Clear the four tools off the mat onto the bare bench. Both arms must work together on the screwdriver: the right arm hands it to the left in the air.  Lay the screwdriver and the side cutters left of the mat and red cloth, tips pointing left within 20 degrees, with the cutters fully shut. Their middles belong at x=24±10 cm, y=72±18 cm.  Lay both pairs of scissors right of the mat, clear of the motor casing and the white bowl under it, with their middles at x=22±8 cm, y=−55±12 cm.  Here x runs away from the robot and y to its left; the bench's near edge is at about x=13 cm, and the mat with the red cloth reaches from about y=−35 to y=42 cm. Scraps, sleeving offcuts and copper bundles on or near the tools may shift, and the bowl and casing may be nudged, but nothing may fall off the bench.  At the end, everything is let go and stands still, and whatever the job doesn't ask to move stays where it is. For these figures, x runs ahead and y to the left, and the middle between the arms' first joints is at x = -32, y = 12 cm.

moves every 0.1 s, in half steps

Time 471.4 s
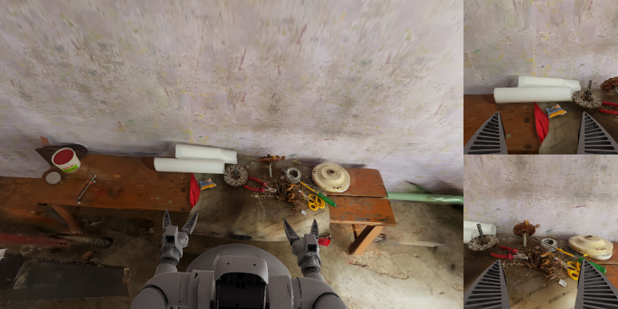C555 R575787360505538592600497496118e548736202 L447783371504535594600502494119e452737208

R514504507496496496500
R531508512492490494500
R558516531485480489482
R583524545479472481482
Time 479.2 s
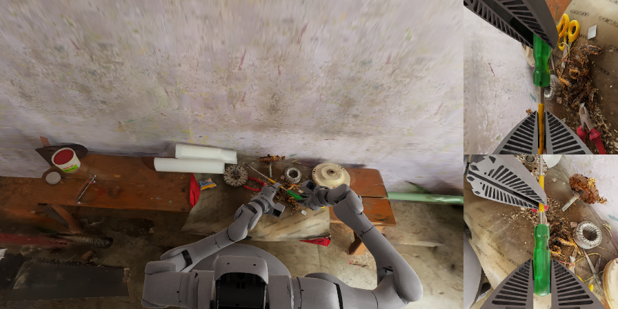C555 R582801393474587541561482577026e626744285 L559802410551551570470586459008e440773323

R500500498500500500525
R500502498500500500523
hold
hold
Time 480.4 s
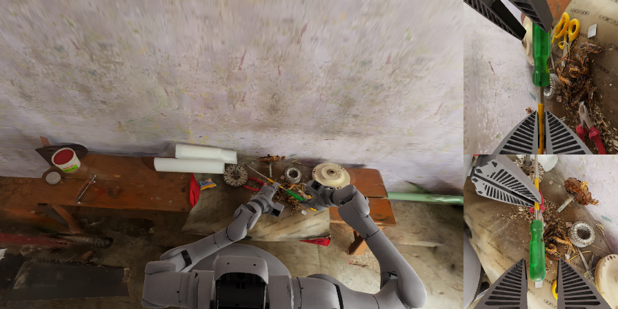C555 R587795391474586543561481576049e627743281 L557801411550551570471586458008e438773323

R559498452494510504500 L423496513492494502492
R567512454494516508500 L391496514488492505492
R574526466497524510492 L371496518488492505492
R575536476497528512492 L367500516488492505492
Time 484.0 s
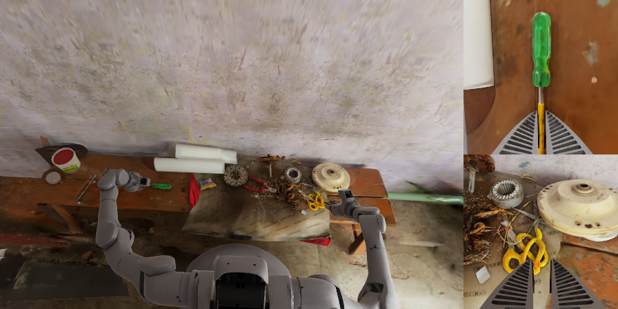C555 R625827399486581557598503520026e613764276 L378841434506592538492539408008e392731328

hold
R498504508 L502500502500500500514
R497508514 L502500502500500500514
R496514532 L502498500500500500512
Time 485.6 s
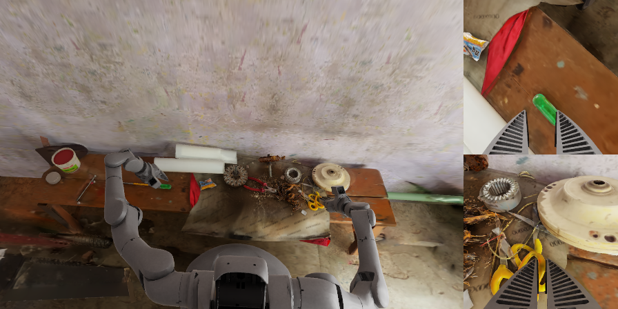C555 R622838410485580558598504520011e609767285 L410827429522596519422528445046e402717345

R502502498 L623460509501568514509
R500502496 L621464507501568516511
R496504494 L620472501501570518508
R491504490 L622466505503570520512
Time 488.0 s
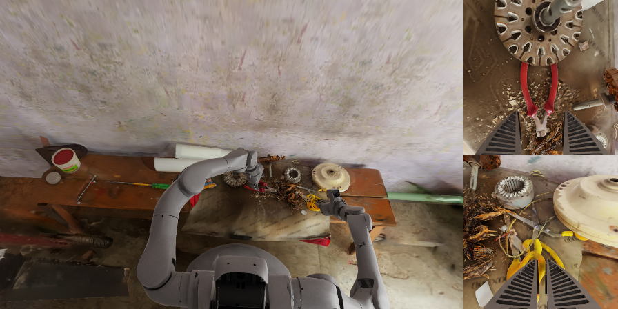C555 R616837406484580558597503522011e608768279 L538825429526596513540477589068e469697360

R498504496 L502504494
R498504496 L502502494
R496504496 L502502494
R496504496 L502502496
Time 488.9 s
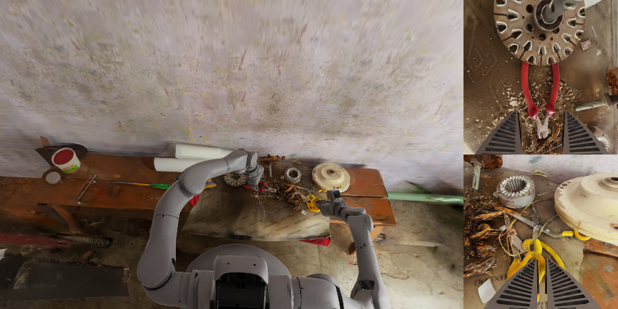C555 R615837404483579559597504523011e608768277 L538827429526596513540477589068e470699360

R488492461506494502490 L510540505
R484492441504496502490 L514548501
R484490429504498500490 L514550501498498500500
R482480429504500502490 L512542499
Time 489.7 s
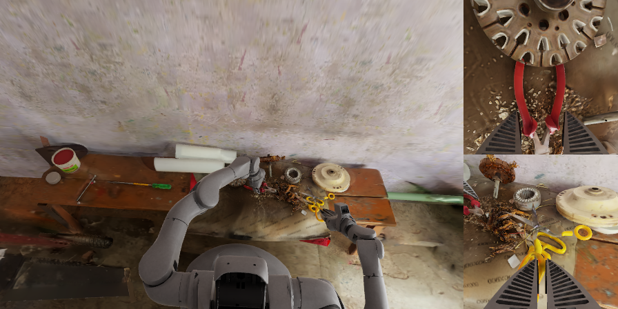C555 R616822386486573567598503518011e605767254 L541839432525596514539477589068e481713355

R583462509512524497490 L504508496
R601476516510526497490 L502504496498500500460
R611484521510524497490 L502504496498500500460
R620490527508522498490 L502502494498500500460
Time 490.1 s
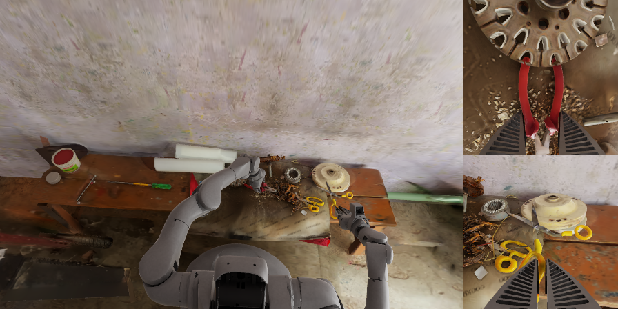C555 R636819388498569572600502501011e603769255 L541840432526596513539477589054e482715354

R622494531506520498490 L502502494500502500460
R622492535504518498490 L502502494500502500460
R622490535502516498490 L500502496
R620494535502516496490 L502500494
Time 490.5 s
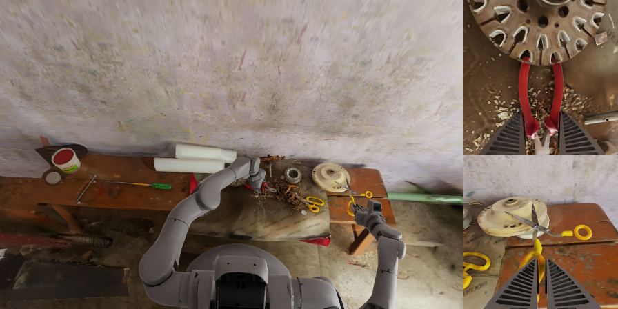C555 R659820392507569572599502488011e607768265 L542840432526596513539477589054e481714355

R620496535502516496490 L503498490
R608510530498518498490 L511494479
R600522526494518498490 L514490473
R581542521490518501490 L514474471496498502490
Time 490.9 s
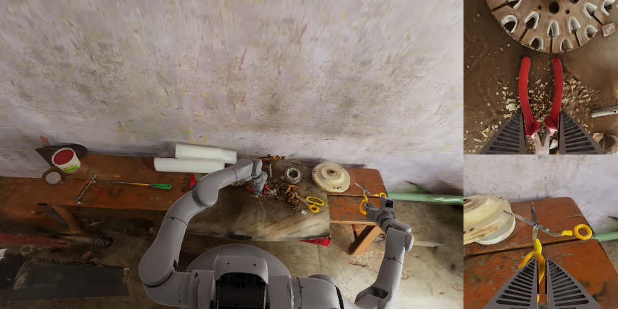C555 R678828395515573567597502476011e611765278 L543839426525596512540479589054e480710356

R571550518488518501490 L513460475494498502490
R551544517490514501490 L511438479490500505490
R539534516494510498490 L505426480486500507490
R525518513 L508434492490498505490
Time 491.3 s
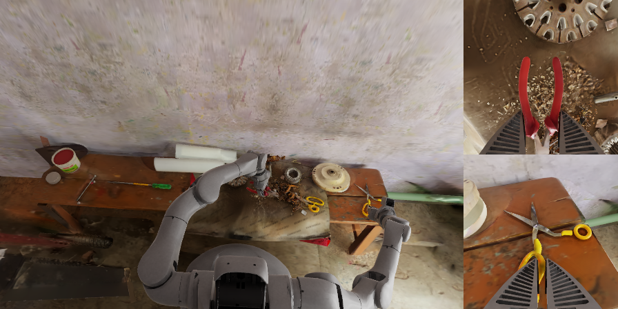C555 R686839397519578559595501468011e611764290 L544829420521598503540488591054e481704356

R515508511 L508450496494498502490
R508502508 L506472500
R506498506 L506486504
R506496504 L504492504
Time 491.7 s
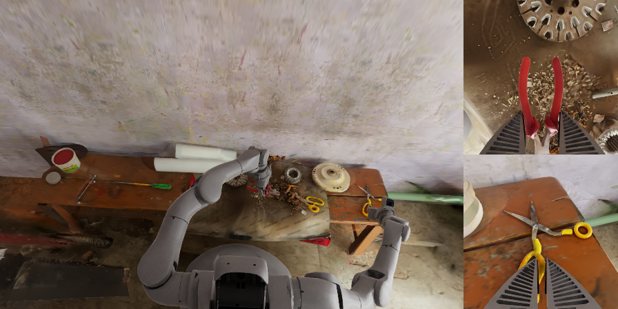C555 R687840397520578560595501467010e611764291 L544825420519598502540491591054e483702355

R506496504 L504492504
R506496504 L504492504
R506496504 L504492504
R502496504 L504496502
R502496502
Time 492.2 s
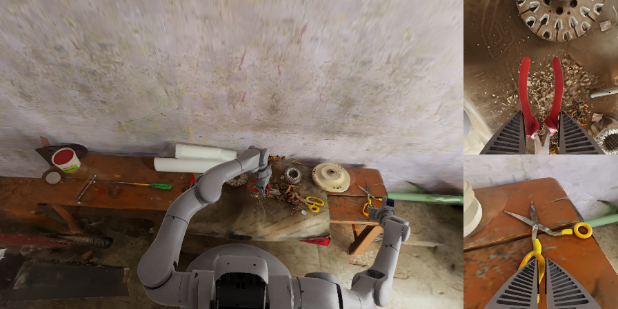C555 R687840397520578560595500467010e611764291 L545825420520598502540490591054e481701355

R502496502
R502496502
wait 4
R500500500500500500514 L484496499500492496490
R500500500500500500514 L470494498500482492490
R500500500500500500513 L424486500497458486490
L396482498495440480490
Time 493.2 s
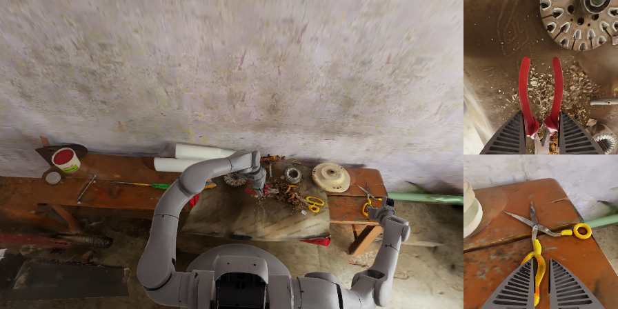C555 R687840398520577560595500468022e611763291 L538823418529596505519489598054e465695360

R500486496 L368482500489432481490
R498472492 L364484498487430481490
R479458489500492498500 L364490498485428483490
R459448490498484494500 L365496494481428485490
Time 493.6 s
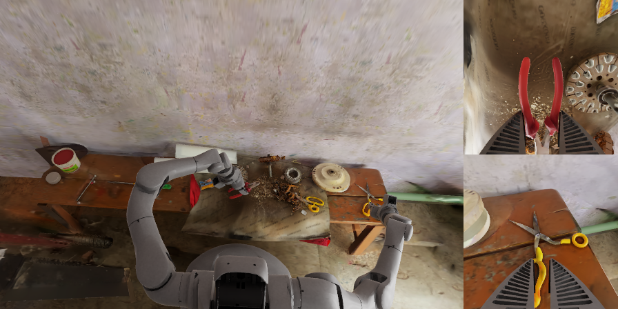C555 R685831398520576562596498471023e613763287 L513819417537592514468499595054e432692360

R422460505495464486500 L367502492477430487490
R393476518495446480500 L369504492477432489490
R383488519493438480500 L371506494475432491490
R381492515491438485500 L374506495474432494490
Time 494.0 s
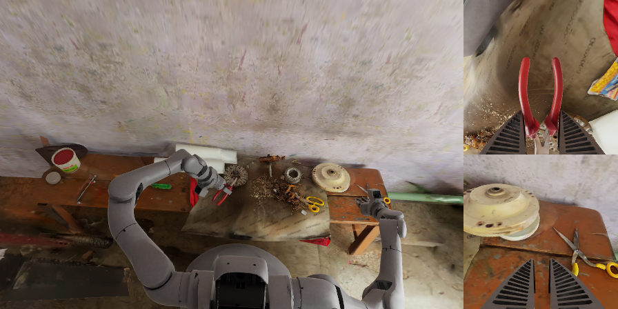C555 R664825403505576564599486508023e617759279 L489818415537592516427518566054e412694353

R382496511494438492500 L374508497474432498490
R384500509494438498500 L372508500476432499490e444520461
R390510501494440504500 L374512499474432502490e452522465
R396506504498442508500 L371522494472432504490
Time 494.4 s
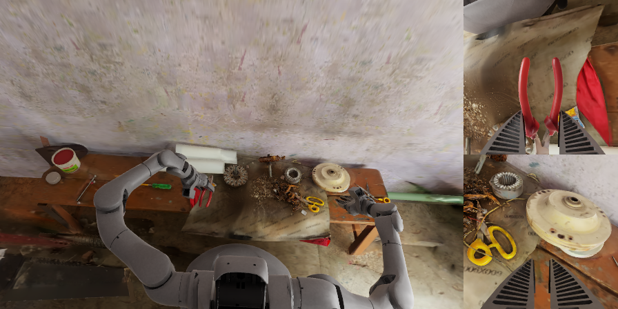C555 R638827404476579557585488552023e621754280 L465819414530594515406527520054e402697346

R420504505503454510500 L374522497474432506490
R440500508505466512500 L374518501476432507490
R462504506502482508500 L372516508477432509490
R481502509502492504500 L374516509479430511490
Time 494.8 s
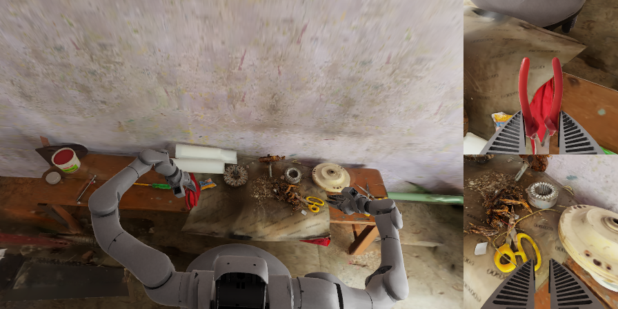C555 R627828405460576551572492568023e620754287 L441822412519598508407521469054e399698343

R490510503 L374520509481430515490e492518492
R494510502 L376524507481430517490e496520498
R494512500 L378538495481428519490
R494514500e506494500 L378536499483428521490
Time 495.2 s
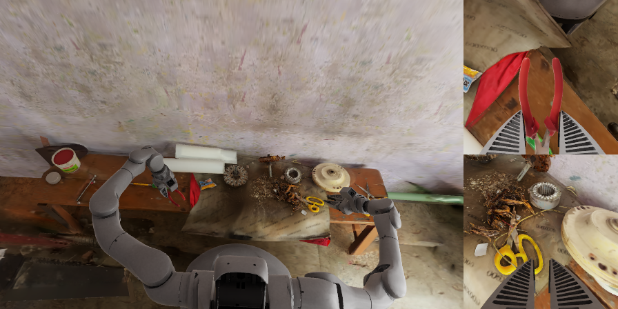C555 R625830405459576551572492569023e619755288 L417826414504600501434504425054e399701344

R496512500e508490498 L382534501487428523490
R502500502 L382538501491430525490
L398540498493440522490
L412542497495448520490
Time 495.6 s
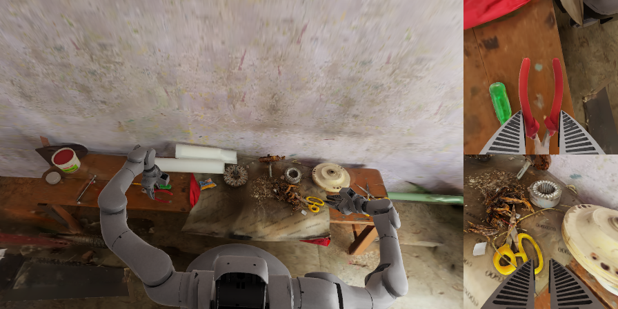C555 R626831405460576551572492569023e620754288 L396832415490599495475492404054e404705348

L442542497499466514490
L464540494498480508490
L480532495498492504490e527514518
L490526497e523508515
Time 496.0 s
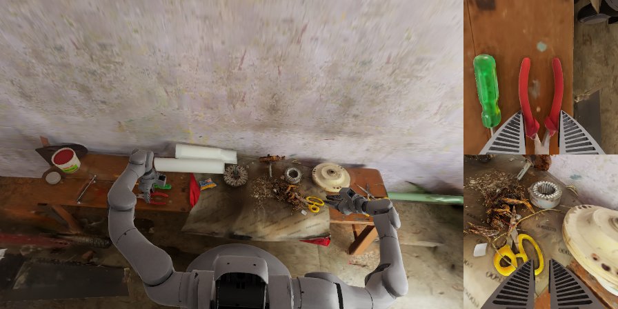C555 R625831405459576551572492569023e620754288 L390839414485599491488490401054e409709352

L498506508
L498502504
hold
L496502500
L496502500
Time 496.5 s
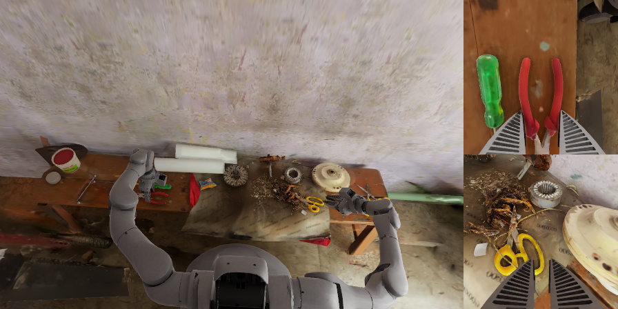C555 R625831405459576551572492569023e620754288 L390839415485599492488490401054e410709352

hold
hold
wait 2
R496504504 L498502498500500500516
R492508508 L498502498500500500516
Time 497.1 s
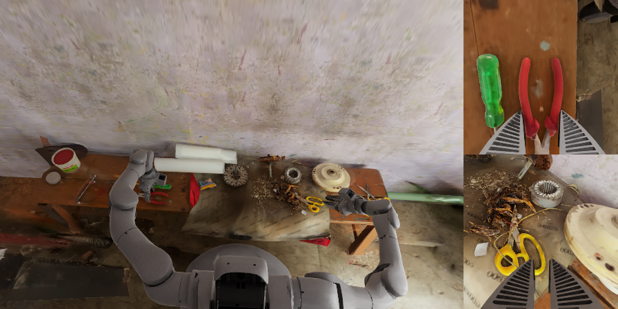C555 R624832405459576550572493569023e620754288 L390839415485599492488490401060e410709352

R485514523 L500502498500500500515
R482522529
R480520533 L500486498
R484520529 L500470500
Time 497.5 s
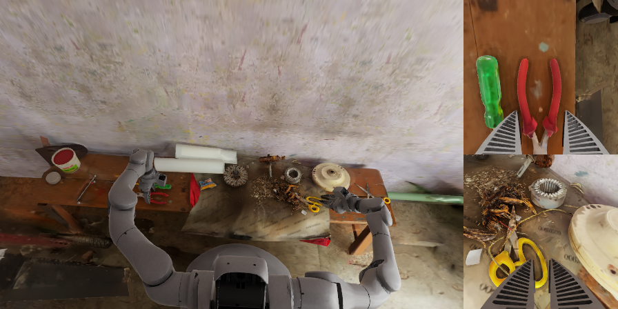C555 R620837409459576550572493569023e617757292 L390838415486599492487490401068e409707351

R491518521 L504440502504502500508e471444482
R497516514 L506420500508504502508e454426467
R499512510 L519402509516506499522
R498510506 L520402503520510499519
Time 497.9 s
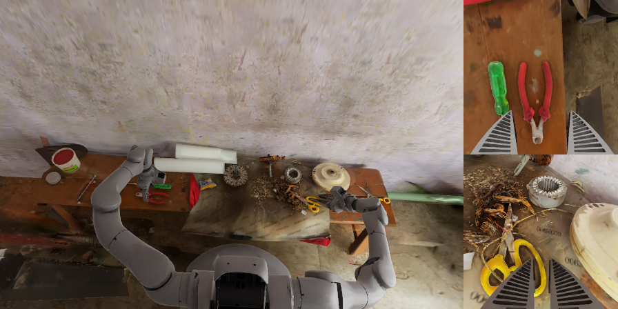C555 R619840412459576551572493569023e615759295 L392824413485599498483496402088e400696344

R500508504 L514424497518508499510
R502506502 L510444499514504499500
R502506500498500498477 L504470500506502500500
R502506498498498498477 L500488502
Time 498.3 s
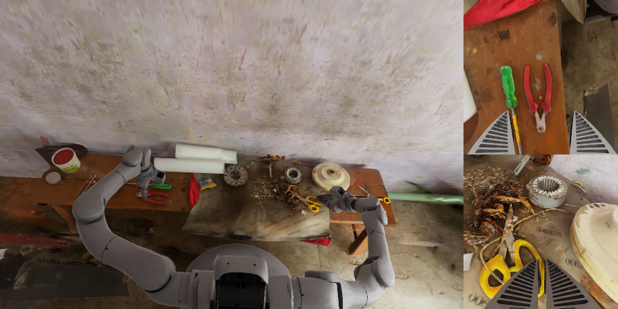C555 R618840412459576551572493569008e614759295 L394815413486599506479503402093e392691335

R504504500500500498493 L498496500
R504504500500500498493e506494500
R502504498500500500493
R504502496
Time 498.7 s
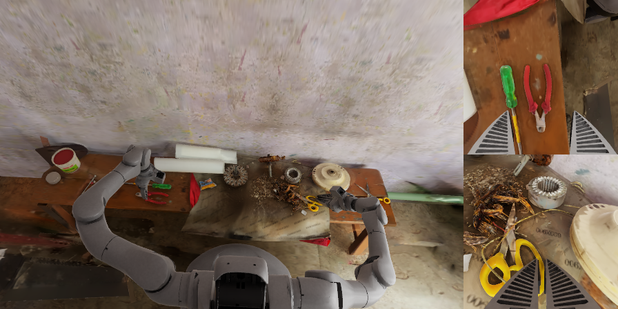C555 R618840413459576551572492569008e615758295 L394815412485599506479503402093e392690335

R504504496
R502492498502500500493
R502480498504500502493
R502450500512500507493 Le508482506
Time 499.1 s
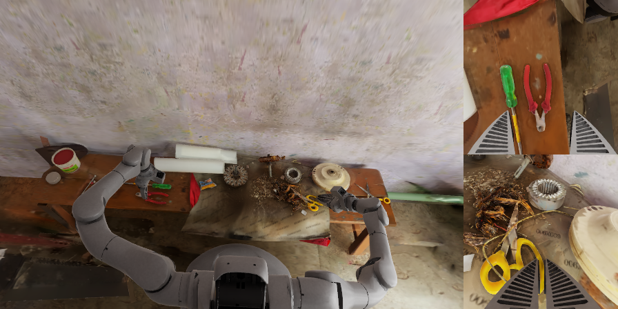C555 R619837413458574553572492569007e616758293 L394815411485599505480502402093e393690335

R502426500521498509493 Le510480507
R500438496518498507493 L505486518
R498458492514498505493
R498478496508498502493 L498508492
